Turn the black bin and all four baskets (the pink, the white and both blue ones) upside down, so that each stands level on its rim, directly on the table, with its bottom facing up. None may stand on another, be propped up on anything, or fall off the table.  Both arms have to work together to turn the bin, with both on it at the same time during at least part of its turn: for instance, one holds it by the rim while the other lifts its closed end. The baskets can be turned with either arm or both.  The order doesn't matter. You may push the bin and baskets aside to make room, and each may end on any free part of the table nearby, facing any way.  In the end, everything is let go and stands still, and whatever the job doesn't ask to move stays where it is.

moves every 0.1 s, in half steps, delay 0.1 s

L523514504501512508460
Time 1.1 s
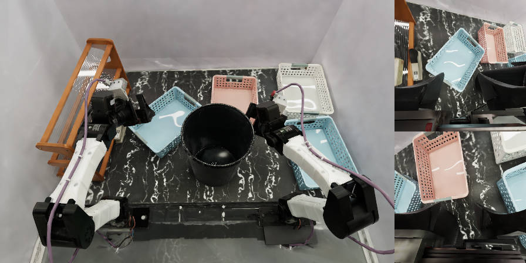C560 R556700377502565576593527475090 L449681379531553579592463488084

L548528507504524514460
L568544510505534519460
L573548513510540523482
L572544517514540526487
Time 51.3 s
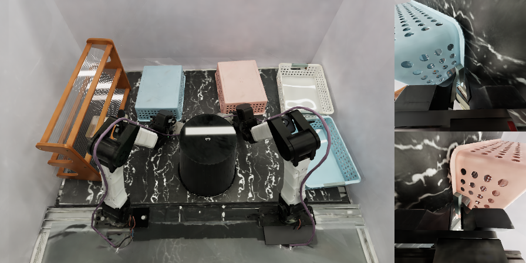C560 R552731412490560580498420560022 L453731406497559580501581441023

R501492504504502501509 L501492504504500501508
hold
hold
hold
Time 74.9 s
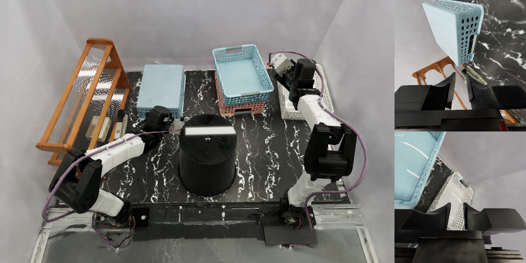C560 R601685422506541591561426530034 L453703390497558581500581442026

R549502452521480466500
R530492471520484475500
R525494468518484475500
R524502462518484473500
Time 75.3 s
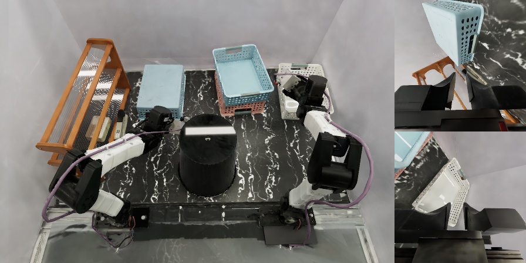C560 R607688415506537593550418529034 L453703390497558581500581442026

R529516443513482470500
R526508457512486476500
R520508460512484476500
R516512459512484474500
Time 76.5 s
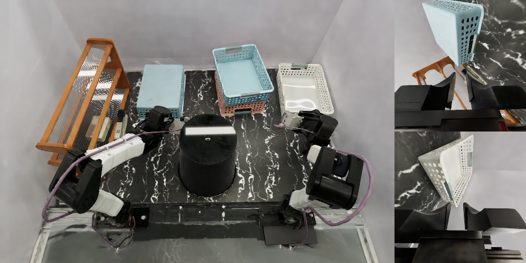C560 R617704391509534594512406533034 L453703390497558581500581442026

R498524500505490491500
R498532502501490494500
R500534500499492496500
R500528500501492496500
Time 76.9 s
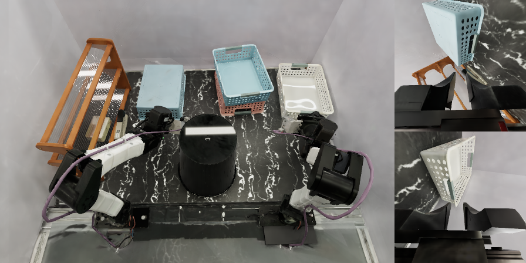C560 R618707391508534594506406533034 L453703390497558581500581442026

R500526500502494498500
R498530498502494498500
R498530498500494498500
R498522498
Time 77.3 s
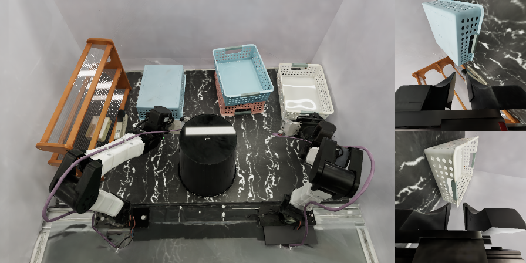C560 R618710391508534594502406534034 L453703390497558581500581442026

R498514498
R498510498
R497512496501496504500
R497514496501496506500
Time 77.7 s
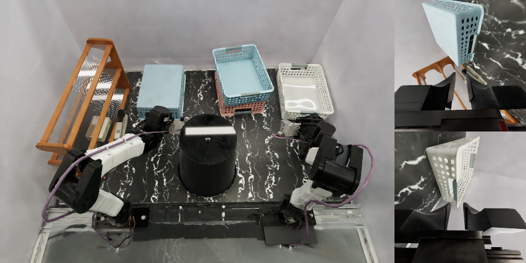C560 R618710391508533594501406533034 L453703390497558581500581442026

R497514496501496506500
R495514497501496506500
R496510499
R496504501
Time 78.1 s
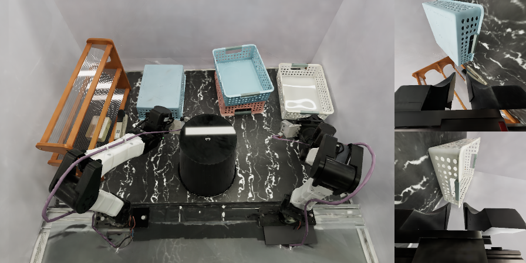C560 R618711391506533594502406533034 L453703390497558581500581442026

hold
hold
hold
hold
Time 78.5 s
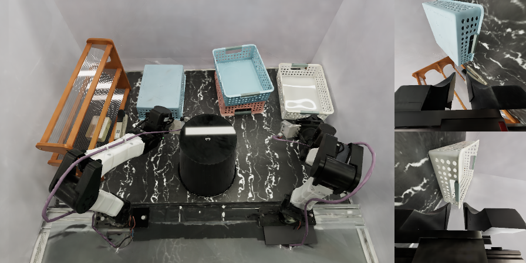C560 R617711391505532595502405532034 L453703390497558581500581442026

hold
hold
hold
R509504521498502500521
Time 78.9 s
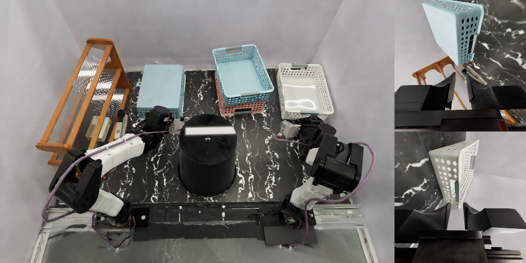C560 R617711391505532594503405532037 L453703390497558581500581442026

R516506536498504500521
R520504550500506498514
R519488546504506497500
R514486540505504495500
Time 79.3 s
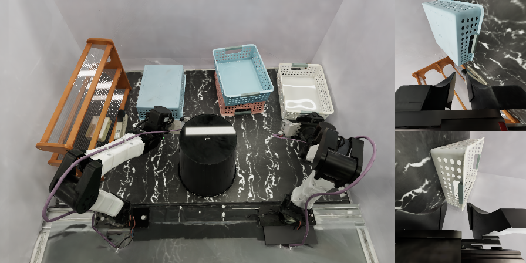C560 R620715394507536593505407535054 L453703390497558581500581442026

R506486538505502495500
R504488540505502495500
R502488538505502495500
R504484536507502495500
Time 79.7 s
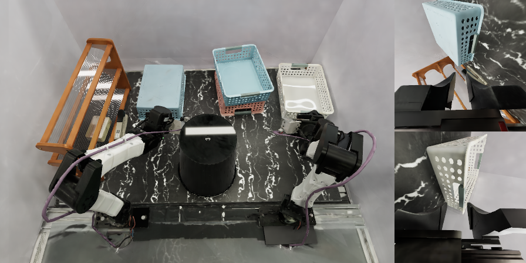C560 R621717398507536593505407536054 L453703390497558581500581442026

R504482536507502495500
R504482536507502495500
R504482536507502495500
R503480530507502495500
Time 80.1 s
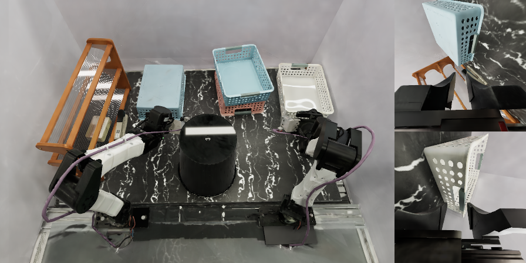C560 R621718401507536593505407535054 L453703390497558581500581442026

R502478524507500495500
R501476518505500495500
R501476518507500495500
R501476518505500495500
R501476518505500495500
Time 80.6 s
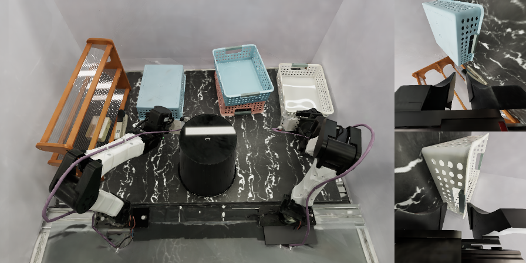C560 R621718401507535593505407535054 L453703390497558581500581442026

R501478516505500495500
R499488508
R498496502
hold
